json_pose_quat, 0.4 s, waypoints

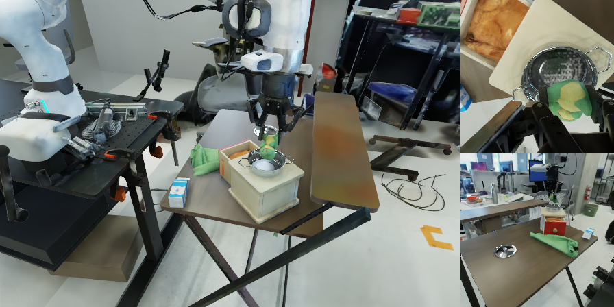R 766 -77 197, -3 -14 -99, 100 -10 -1, 42. Camera 865 -683 574, -26 77 -58, 95 32 0
{"arm": {"position": [0.766, -0.077, 0.197], "rotation": [0.042, 0.738, 0.671, -0.055], "gripper": 0.042}}

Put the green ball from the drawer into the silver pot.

{"arm": {"position": [0.765, -0.078, 0.174], "rotation": [0.141, 0.726, 0.653, -0.161], "gripper": 0.002}}
